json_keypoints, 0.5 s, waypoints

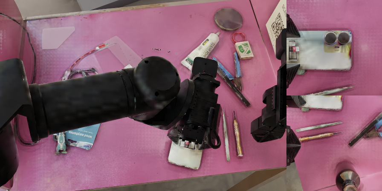R 335 -235 113, 0 -1 -100, -29 -96 0, 0. L 365 -97 29, -1 1 -100, -37 -93 0, 49. Camera 154 41 773, 42 -5 -91, -13 -99 0
{"right": {"points": [334.8, -234.4, 233.2, 338.2, -225.5, 113.1, 332.4, -244.7, 113.2]}, "left": {"points": [366.0, -98.0, 148.9, 351.9, -129.1, 28.7, 377.6, -64.8, 29.0]}}

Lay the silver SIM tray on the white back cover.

{"right": {"points": [334.9, -234.5, 233.2, 338.4, -225.6, 113.1, 332.5, -244.8, 113.2]}, "left": {"points": [356.3, -92.8, 181.5, 342.3, -124.7, 61.4, 368.2, -59.3, 61.6]}}
